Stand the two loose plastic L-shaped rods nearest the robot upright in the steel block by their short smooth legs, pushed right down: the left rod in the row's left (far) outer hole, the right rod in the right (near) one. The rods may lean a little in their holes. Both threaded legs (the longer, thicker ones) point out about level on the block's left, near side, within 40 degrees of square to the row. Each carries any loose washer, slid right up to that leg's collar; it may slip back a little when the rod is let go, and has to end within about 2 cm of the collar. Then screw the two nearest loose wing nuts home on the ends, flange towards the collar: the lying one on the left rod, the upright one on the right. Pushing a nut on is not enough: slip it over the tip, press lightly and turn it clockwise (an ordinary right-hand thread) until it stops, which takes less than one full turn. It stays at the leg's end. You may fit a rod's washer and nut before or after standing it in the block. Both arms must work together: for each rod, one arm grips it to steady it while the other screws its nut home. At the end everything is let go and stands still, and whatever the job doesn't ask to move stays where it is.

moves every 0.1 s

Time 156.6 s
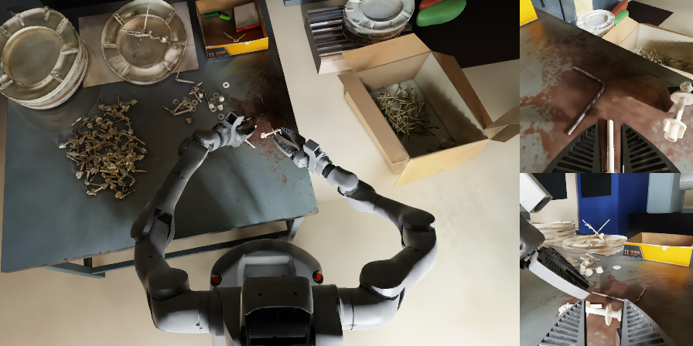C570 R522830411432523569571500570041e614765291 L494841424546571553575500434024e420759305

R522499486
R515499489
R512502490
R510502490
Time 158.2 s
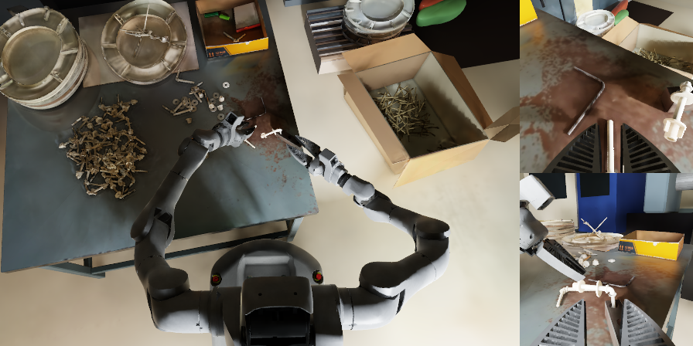C570 R534831403432523569571500570041e621762284 L494841424546571553575500434024e420759305

hold
R500503498
hold
hold
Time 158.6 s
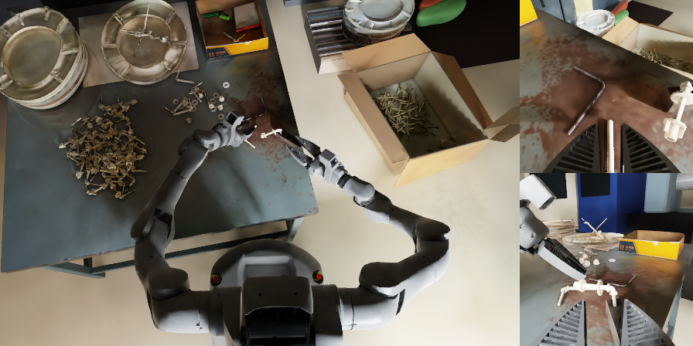C570 R534832402432523569571500570041e621763283 L494841424546571553575500434024e420759305

hold
hold
hold
hold
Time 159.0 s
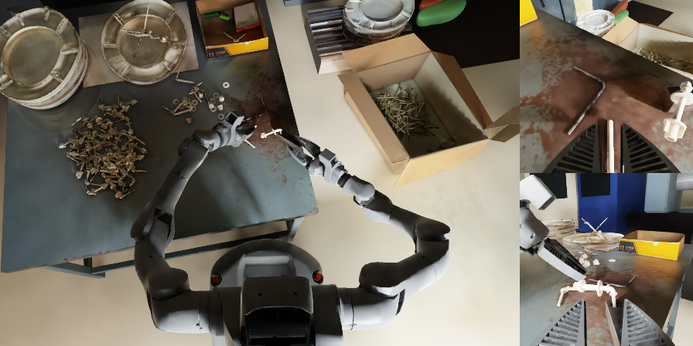C570 R534832403432523569571500570041e621763283 L494841424546571553575500434024e420759305

hold
L502495499499501501520
L503490498498503502520
L508478498498508504511
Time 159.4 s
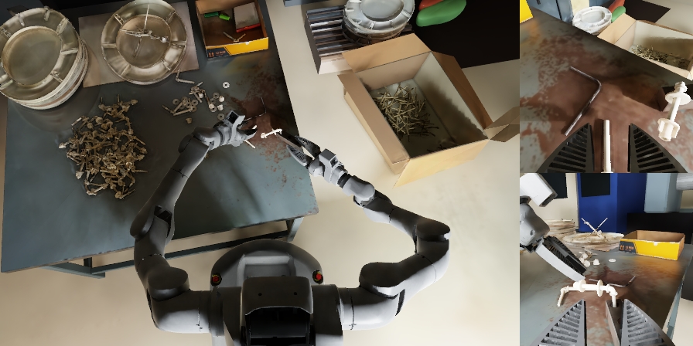C570 R534832403432523569571500570041e621763283 L495840423546572551574500433041e420758306

L511468498497511506500
L515465499497514507500
L518467499497515508500
L524476498497516508500
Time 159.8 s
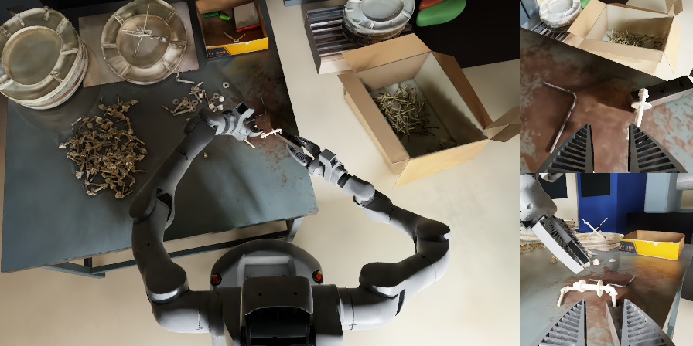C570 R534832403432523569571500570041e621763283 L503830418548581534557501418042e425743317

L528482497497517507500
L530488497497516505500
L529491499498515505500
L519494501500509503500
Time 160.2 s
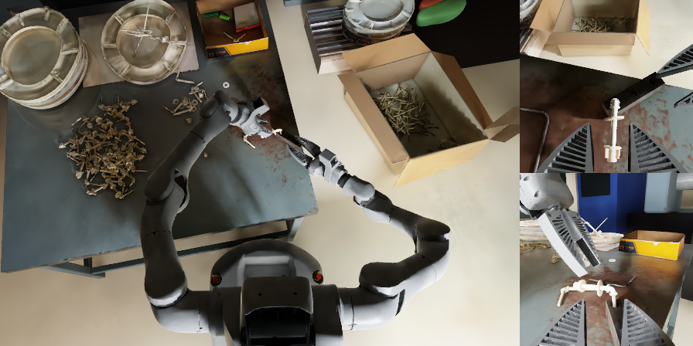C570 R534832403432523569571500570041e621763283 L513828415548586520539500408042e438732326

L515499502500505501500
L511510499499505502500
L510508499500504502500
L508506501
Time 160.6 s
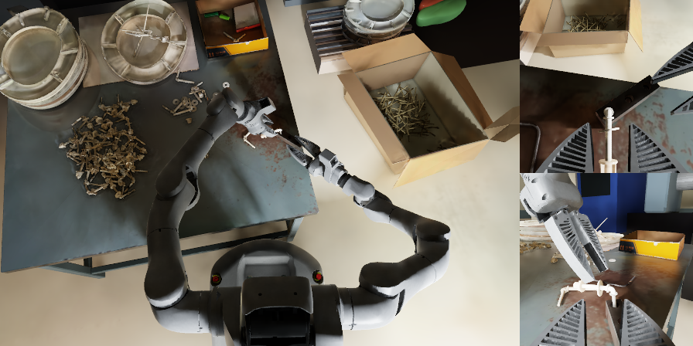C570 R534832403432523569571500570041e621763283 L517831415547587516534499406042e446730328

L503509502
L502512501
L502511500
L501509500
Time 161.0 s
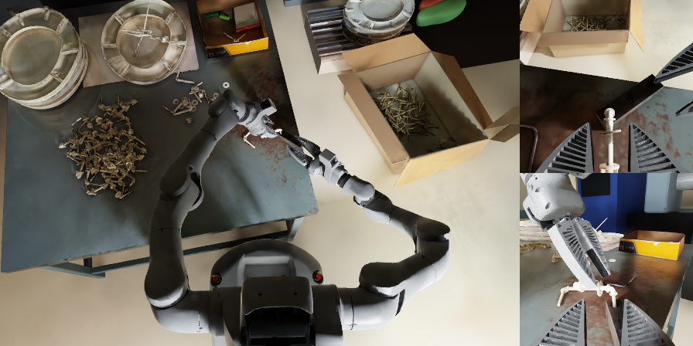C570 R534832403432523569571500570041e621763283 L518833416547587517534500406042e448730328

L501508500
L501509500
L500509499
L500507499
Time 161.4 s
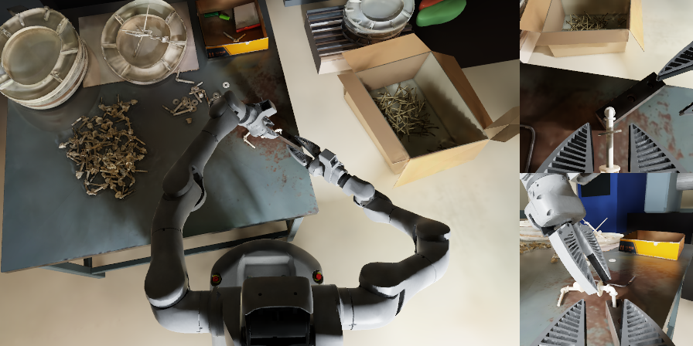C570 R534832403432523569571500570041e621763283 L518836416547587517534500406042e450731328

L500507500
L500505500
L500503500
L500502500
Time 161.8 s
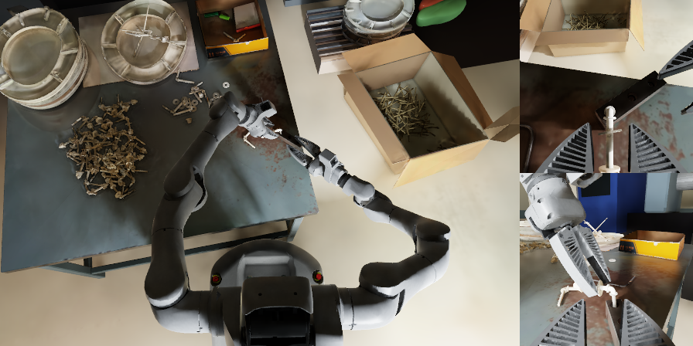C570 R534832403432523569571500570041e621763283 L518837416547587517534500406042e450731328

L500502500
L500502500
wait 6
L500500500500500500495
L500500500500500500495
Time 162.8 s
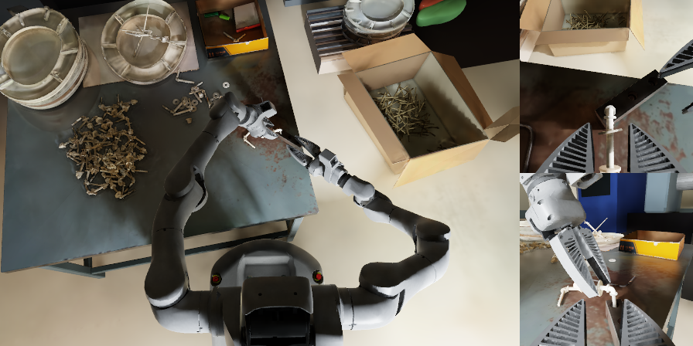C570 R534832403432523569571500570041e621763283 L518837416547587517534500406041e451731328

L500500500500500500493
L500500500500500500493
L500500500500500500493
L500500500500500500493
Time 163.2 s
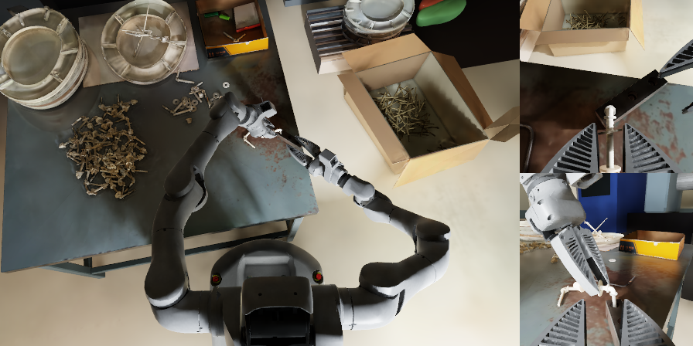C570 R534832403432523569571500570041e621763283 L518837416547587517534500406029e451731328

L500500500500500500494
hold
hold
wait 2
L501500499500498500500
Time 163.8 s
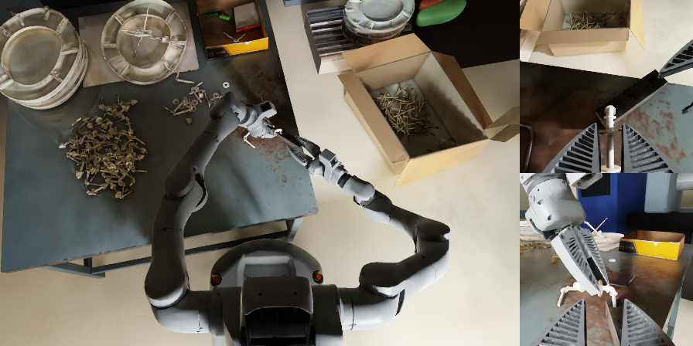C570 R534832403432523569571500570041e621763283 L518837416547587517534500406025e450732328

L501500499500497500500
L501500498499493499500
L502500498499490499500
L503500496499487500500
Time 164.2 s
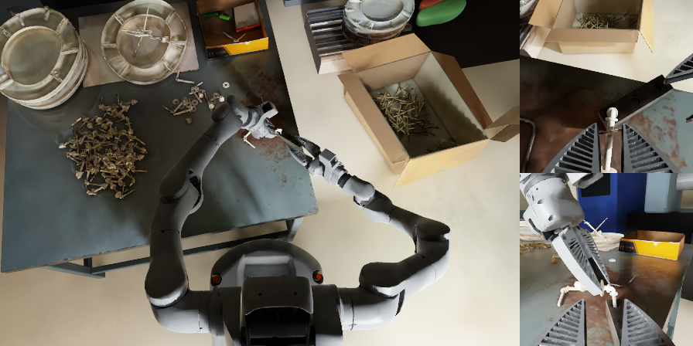C570 R534832403432523569571500570041e621763283 L518837416545587522544501410025e446735326

L504500495499485500500
L504501493499484499500
L504503492499484499500
L504504492498486500500
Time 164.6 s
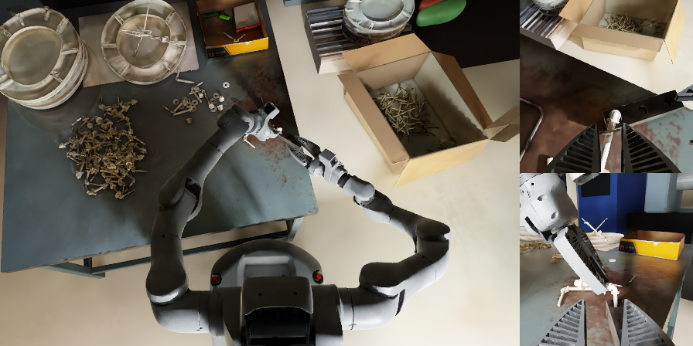C570 R534832403432523569571500570041e621763283 L519836417540586531561501421025e442742324

L506504491498489500500
L505502493499493500500
L505502493499496500500
L504501494499498500519
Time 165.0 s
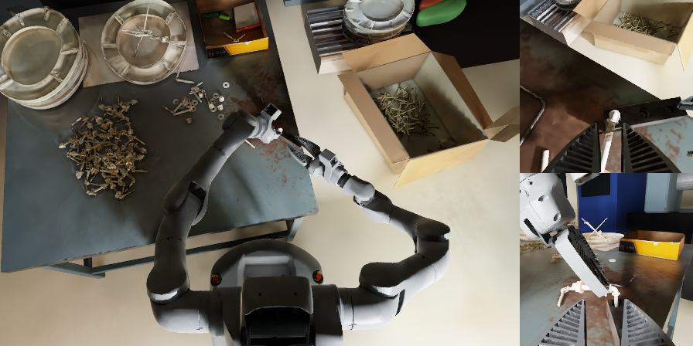C570 R534832403432523569571500570041e621763283 L520837416535587536570501429028e444747322

L503501494499499499519
L502500496499500499512
L501499498
hold
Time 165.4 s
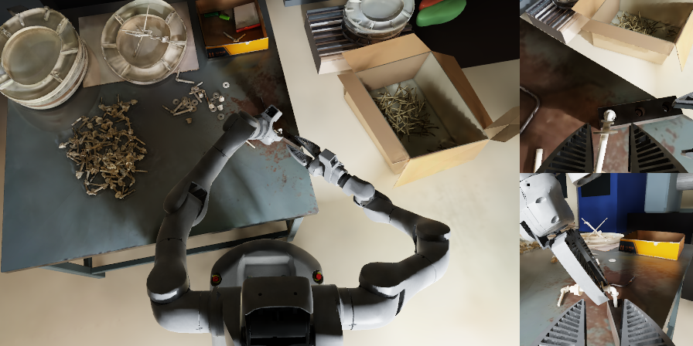C570 R534832403432523569571500570041e621763283 L521837415536587535570500429042e444748321

hold
hold
L500496500
L500493500
L499487501
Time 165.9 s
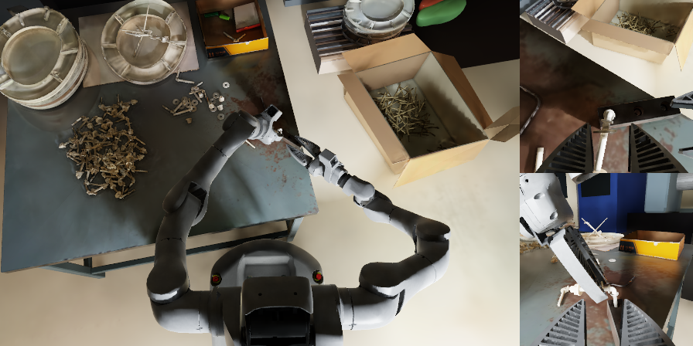C570 R534832403432523569571500570041e621763283 L521836414535587535570500429042e444747322

L499482501
L491481505502499498500
L483483508503498497500
L471493511504497496500e467505490
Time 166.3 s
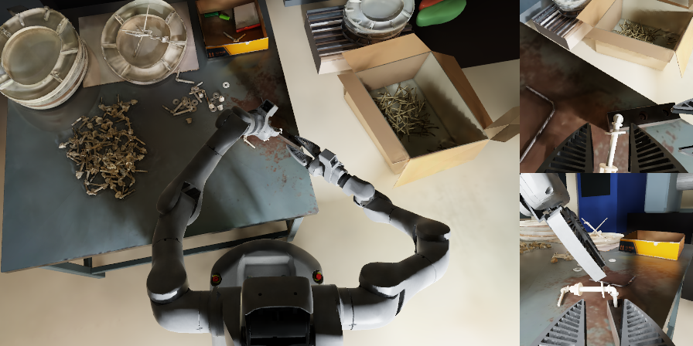C570 R534832403432523569571500570041e621763283 L517829417538584538571500430042e438747320

L466500512506497495500e462508485
L467503513506497496500
L470511510505498496495
L473514509505498495495
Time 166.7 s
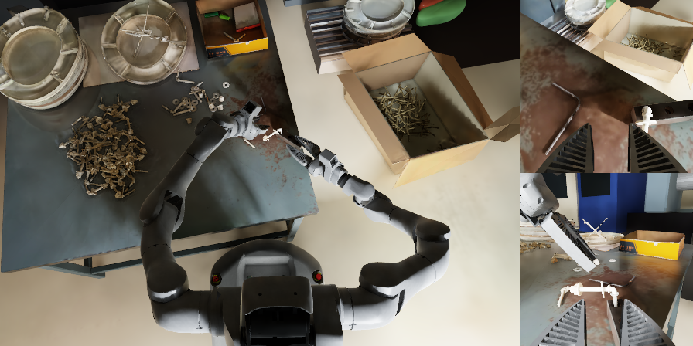C570 R534832403432523569571500570041e621763283 L507829421541580545573501431041e428750315

L473516507505498495493
L484511503503499497493
L489512501502499498493
L491511503502499498493
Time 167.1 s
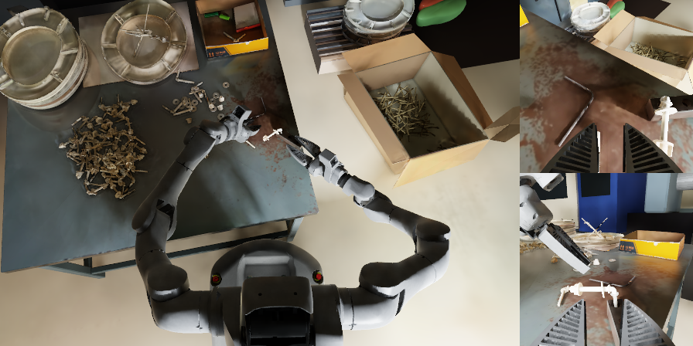C570 R534832403432523569571500570041e621763283 L500834422545575549574500433028e422754310

L489514503502499498495
L490512503502499498500
L491510502
L493508501501499499500
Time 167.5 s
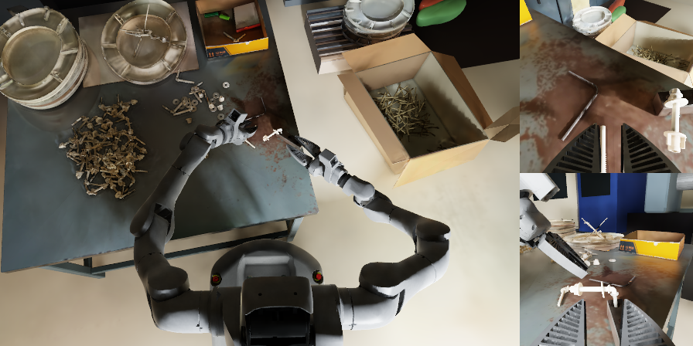C570 R534832403432523569571500570041e621763283 L497838423546573551575499434024e420756307

L494506502
L494507502501499500500
L494506502
L494507501502499499500
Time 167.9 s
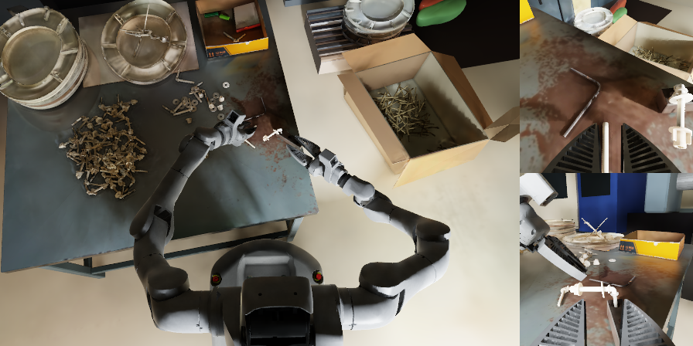C570 R534832403432523569571500570041e621763283 L496840423546572552575499434024e420757306

L495506502
L496505501
L497502502
L497501502
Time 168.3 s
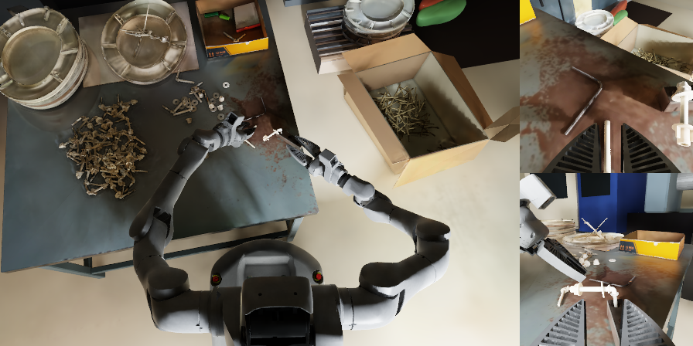C570 R534832403432523569571500570041e621763283 L495841423547571553575499434024e419758305

L497501502
hold
hold
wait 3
R500495500 L501502500
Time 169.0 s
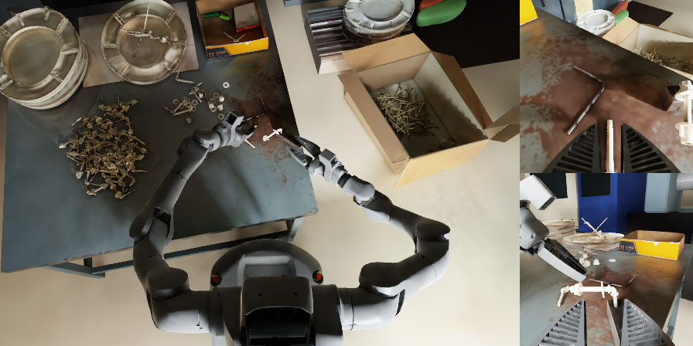C570 R534832402432523569571500570041e621762283 L494841424546571553576500435024e419758305

R500490500 L502504501
R500483500503500498491 L504508502
R500477500506500496491 L505511502
R500479498509498494495 L506512502
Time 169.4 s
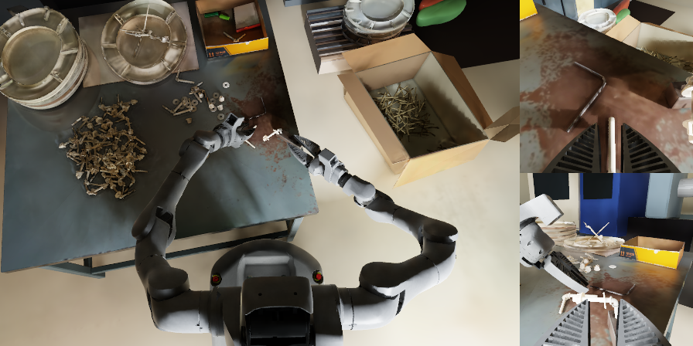C570 R534825401432522570570493571032e624759281 L495845424546571554576500435024e421759306

R499483496512497492500 L506512503
R498485495515497491500 L505510502
R497486494516497490500 L503506500
R498488494515497490500 L502502500
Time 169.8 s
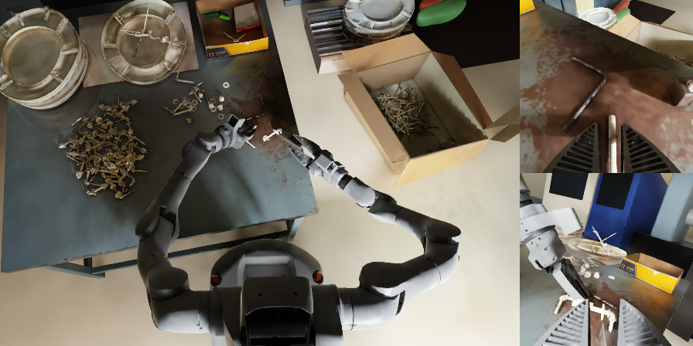C570 R533821399431518571564469570032e625758281 L495848425546571554576500435024e423759307

R498489493515497490500 L502502499
R497488493516497490500 L503502499500500500487
R497488493516497490500e501503494 L503502499500500500487
R497489493515497490500e501503494 L502502499499500500484
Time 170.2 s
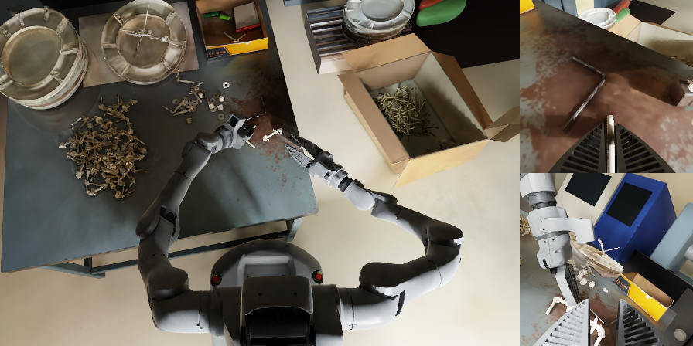C570 R531815396430511570554444563032e626758280 L496849425546571554576500435008e423760307

R498496491514497490500 L501501499499501500491
R498494492514497490500 L502501499500501500495
R499492494515498490500 L501501499500500501495
R499491494515498489500 L501495499500500501495
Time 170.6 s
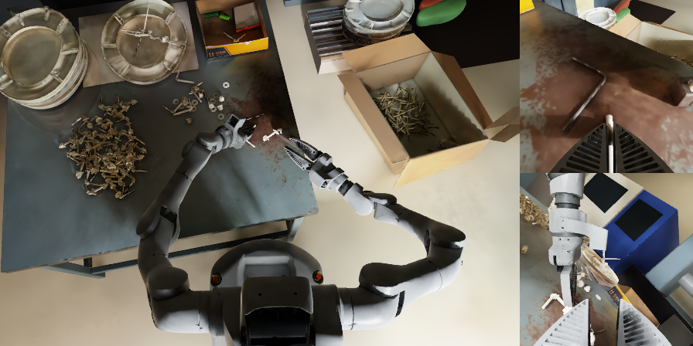C570 R529813392428507569542425551032e626758278 L496849425546571554576500435006e423759307

R498491494515497489500 L501491498
R498490494516497489500 L501480499499499498495
R498489495516497490500 L500472499498498496495
R498489495516497490500 L502471494496497493495
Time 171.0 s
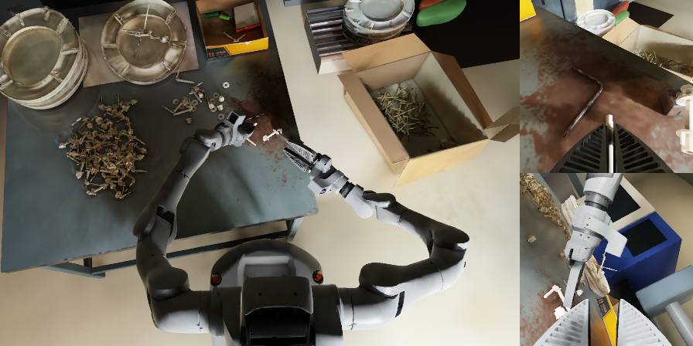C570 R528810389425503566529412537032e627757277 L496843425547571553577497436006e422759306

R499489495515497490500 L503473490495495490495
R499488495515498490500 L505478485493493487495
R498488496516498489500 L506484482491492485495
R498488496517499490500 L507487480490492484495
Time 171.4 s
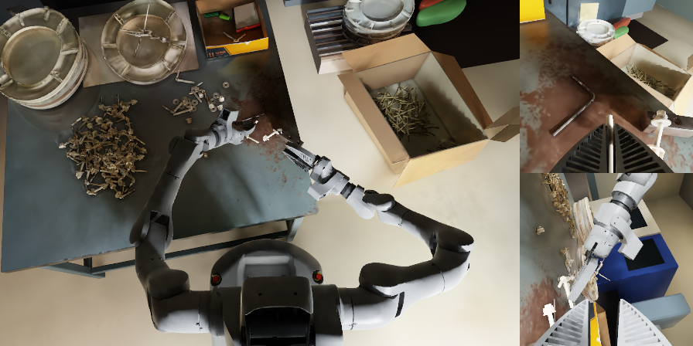C570 R527806386423500563512402514032e629755276 L498831420555565552580475446006e418762301

R498488495517500491500e502502491 L509487479491493483495
R498490494517500491500e501504490 L510486479491493484495
R498496490516501491500 L510486480490493484495
R498495491516501491500 L511485480490493483495
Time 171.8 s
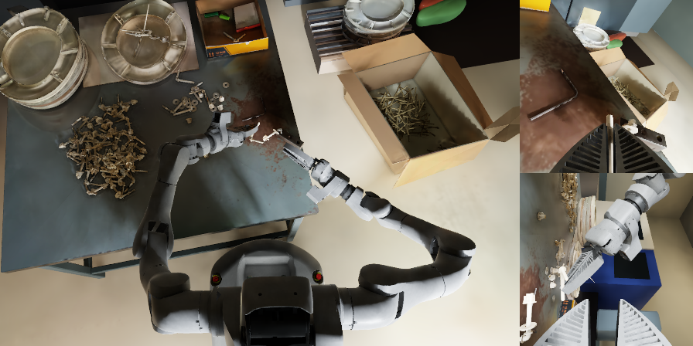C570 R526802383422494562499401489032e629756273 L500823414564557552577451459006e417769293

R497492492516501491500 L510486480491493483495
R497492493517502491500 L511486479490493484495
R497492493517502492500 L512486479490493484495
R497493492516501492500 L513485479489495483495
